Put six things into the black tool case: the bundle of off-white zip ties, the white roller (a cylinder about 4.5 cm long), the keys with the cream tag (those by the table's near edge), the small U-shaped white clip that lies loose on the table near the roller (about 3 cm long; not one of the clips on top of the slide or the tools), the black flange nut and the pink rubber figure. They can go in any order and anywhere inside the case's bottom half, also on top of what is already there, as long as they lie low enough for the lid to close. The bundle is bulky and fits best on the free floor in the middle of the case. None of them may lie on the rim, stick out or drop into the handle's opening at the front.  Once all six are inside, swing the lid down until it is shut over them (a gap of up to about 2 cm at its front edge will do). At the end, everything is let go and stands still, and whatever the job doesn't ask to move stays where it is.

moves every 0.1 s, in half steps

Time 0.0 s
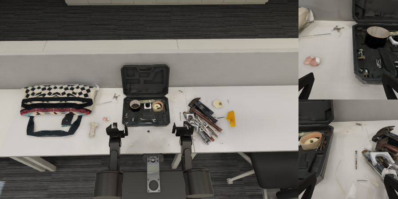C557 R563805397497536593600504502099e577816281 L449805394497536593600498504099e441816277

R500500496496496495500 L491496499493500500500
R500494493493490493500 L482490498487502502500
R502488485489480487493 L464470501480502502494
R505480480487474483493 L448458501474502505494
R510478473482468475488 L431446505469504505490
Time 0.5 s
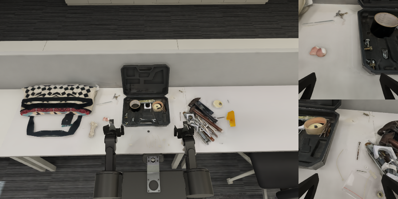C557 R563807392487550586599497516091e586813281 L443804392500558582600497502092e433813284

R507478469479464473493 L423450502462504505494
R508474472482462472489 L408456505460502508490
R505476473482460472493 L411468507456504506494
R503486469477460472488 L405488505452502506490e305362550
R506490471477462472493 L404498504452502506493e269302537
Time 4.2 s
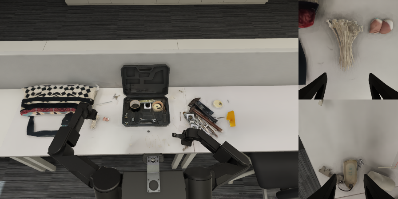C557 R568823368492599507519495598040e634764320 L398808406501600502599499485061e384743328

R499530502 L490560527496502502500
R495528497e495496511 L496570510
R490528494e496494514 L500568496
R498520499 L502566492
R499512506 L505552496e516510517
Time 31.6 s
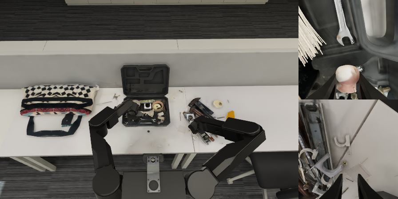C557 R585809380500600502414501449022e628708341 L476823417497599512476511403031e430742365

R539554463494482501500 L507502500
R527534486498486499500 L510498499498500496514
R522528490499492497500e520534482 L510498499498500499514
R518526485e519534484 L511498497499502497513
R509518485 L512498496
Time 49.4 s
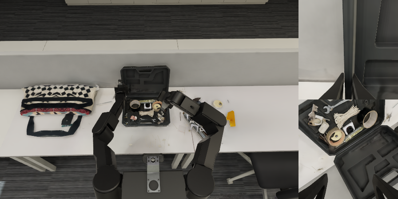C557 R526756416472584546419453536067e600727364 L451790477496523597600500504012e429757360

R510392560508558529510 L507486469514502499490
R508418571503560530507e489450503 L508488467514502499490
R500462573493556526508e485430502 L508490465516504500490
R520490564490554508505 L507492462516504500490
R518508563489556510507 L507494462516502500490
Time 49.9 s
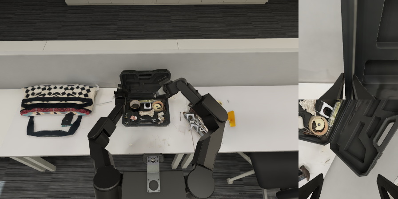C557 R526742429480578559452440564078e597716365 L451788470497512599600500504012e423762355

R508522556488552512505 L507496462516502500490
R493524545488544512507 L507500462514502499490
R493524538489540510505 L507502462514502499490
R499526532490534508505 L506502464513502501490
R496530526490528508500 L506506466512502500490
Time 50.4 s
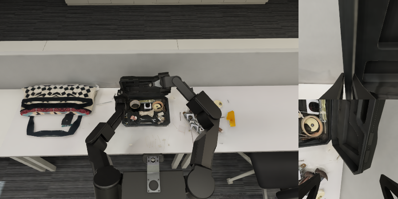C557 R527745441496581558487442580087e589716368 L451788463496499600600500504012e419768350

R497526517491520506500e481492505 L505506468510502499490e491532473
R495520511494514506500e486486503 L505508473509502501490e494532475
R502506508498508499500 L505508477507502500490
R497488505 L504508479507502500490
R494490501 L503508483
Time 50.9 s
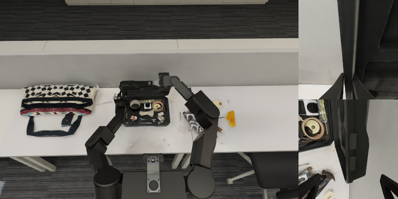C557 R528750443500583555499445583088e587715369 L451789458496490599600499504012e418774346

R493494500 L504508486
R494494499e497478498 L504506490
R494494499e497478498 L504506490
R503490502 L504506490
L502506492
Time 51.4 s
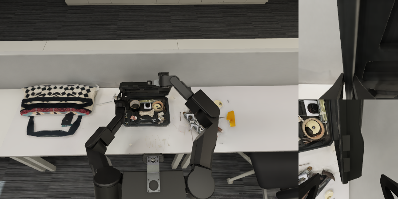C557 R527749443500584555498445584088e586712369 L451789457497490599600499503012e417774345

L503504495
L501504494
L503504495
L504504498
hold
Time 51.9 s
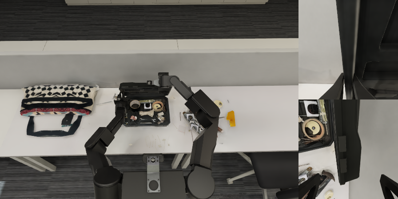C557 R527749443499583555498445583088e586712369 L451789457497490599600500503012e417775345

hold
R500508504
R500518512
R504526517
R501532517
R496536514
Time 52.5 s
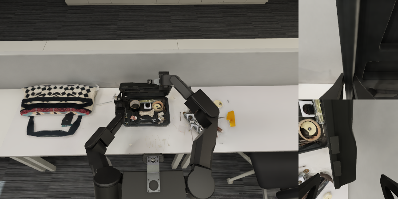C557 R527750447499582557499443582088e585713369 L451789457497490599600500503012e417775345

R496542514
R500544516497500498489
R498542518497500498489
R500536519497502498482
R500534519497502498489
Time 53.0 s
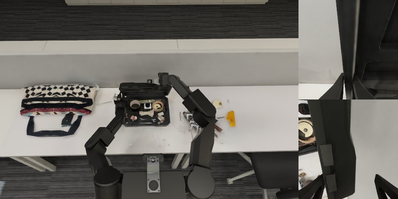C557 R527756451498583556498444583069e582714370 L451789457497490599600500503012e417775345

R500528512497502498494 L498502499500500500523
R505518508 L498502499500500500523
R500500500500500500500 L500500500500500500520
R500500500 L500500500
L500490504
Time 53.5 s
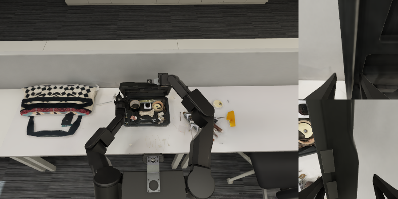C557 R527757452498583556499444583066e580714371 L451791456497492600600500503033e417775344

L497488505
L497488505
R503508502498502499500 L497490489
R503512502 L497492475
R502514501 L497494444
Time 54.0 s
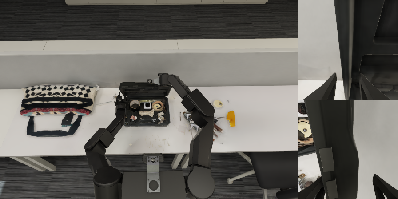C557 R527757452499583555499445583066e580714371 L452790454497491600600499503033e416776343

R500514500 L485498425
R499516497 L460480419494502501500
R500518493499500497500 L444464423486504501500
R500520481501500498500 L420442428487502499500
R494522471506498499500 L412436430487502499500e406454424
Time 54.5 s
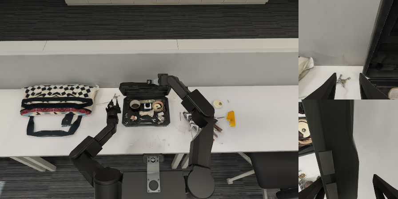C557 R527758451500582557500443582066e581716371 L437787435496504600600500504033e397772328

R497528458507496500500 L423446434487502499500e421456426
R501530452507498500500 L429452440488500500500
R496532441509496501500 L446458455489502498500
R492534436512494500500 L451462461494502499500
R493544428513494501500 L466474472496500500500
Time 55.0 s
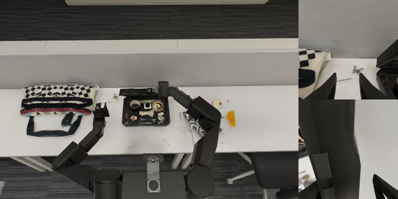C557 R528763442502576564500436577066e591723368 L423779423497514599600500504033e383762314

R492550425513494501500 L476482478496500500500
R493560420513492501500 L490488489
R491562422515494502500 L493492496
R494570421513494501500 L498496499
R493576423514494499500 L497496501
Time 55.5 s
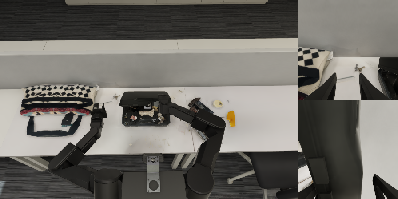C557 R528776426501563577501423563066e601739363 L420777420497516599600500503033e380759311

R495580429514494499500
R494584433512494500500 L497496501
R496582441511496502500 L497498501
R496578449511498502500 L497496501
R498572457511498502500
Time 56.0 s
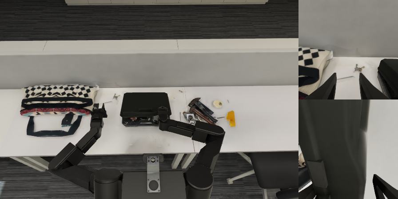C557 R528794415501551586500414551066e603754358 L420777420497516599600500503033e380759311

R498570461509496501500
R498562468507498500500
R501558475507500500500
R500546484507500500500
R504544486503500499500
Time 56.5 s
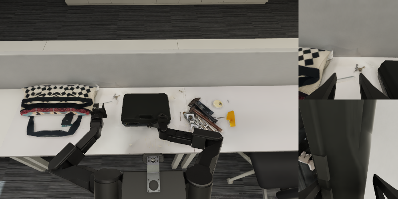C557 R528806410499543590499410543066e603764353 L420777420497516599600500503033e380759311

R502530492
R501520494501500498500
R500510488e500520488
R498506480e504520486
R498506473
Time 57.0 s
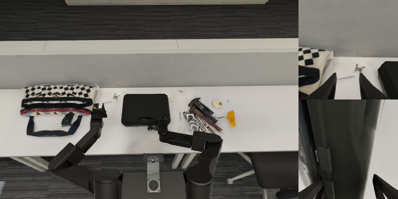C557 R529811408500543590497410543066e603767351 L420777420497516599600500503033e380759311

R495494474
R493492470
R492494467
R497490456
R500488443
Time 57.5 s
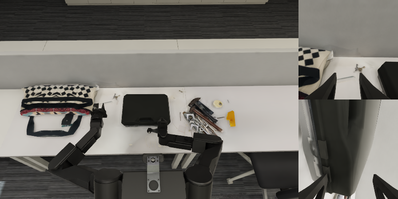C557 R528808401501541591499409541066e605769350 L419777420497516599600500503033e380759311

R505468438498490503500e536504473
R511456436496482502500e550490468
R518442448500484504500
R513438459500486504500
R506450471500488504500
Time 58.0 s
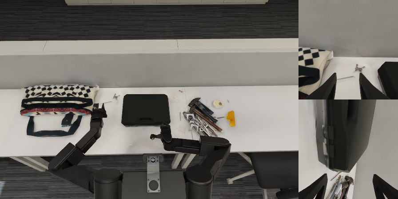C557 R531800389490543590494410543066e613766345 L419777420497516599600500503033e380759311

R504454482502490504500
R505476489
R500486496
R501492498e504506493
R501492498
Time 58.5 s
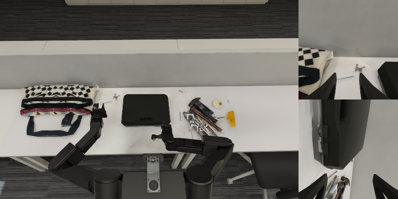C557 R531796388487543589492410542066e616763344 L419777420497516599600500503033e380759311

R501494498
R500502493
R501504494
R502502497
hold
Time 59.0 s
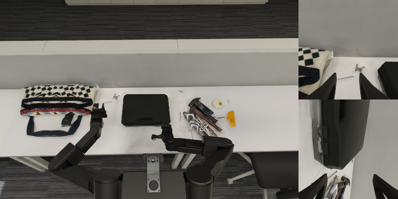C557 R531795388487543590493409542066e616763344 L419777420497516599600500503033e380759311

hold
hold
hold
hold
hold
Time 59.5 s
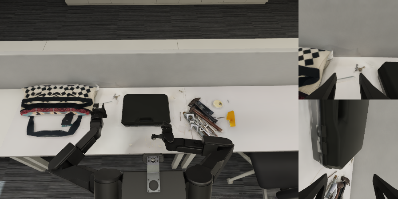C557 R531795388487542590493409542066e616763344 L419777420497516599600500503033e380759311

hold
hold
hold
hold
hold
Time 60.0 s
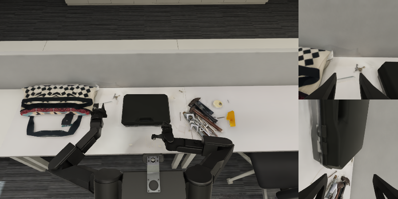C557 R531795388487542590493409542066e616763344 L419777420497516599600500503033e380759311

hold
hold
hold
hold
hold
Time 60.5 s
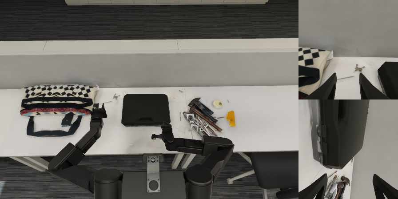C557 R531795388487542590493409542066e616763344 L419777420497516599600500503033e380759311

done
